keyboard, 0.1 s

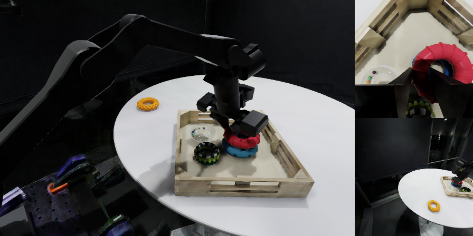R 151 318 454, 26 94 21, 64 0 -77, 25. Camera 367, 0 52 85, 100 1 0

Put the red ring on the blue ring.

> z14
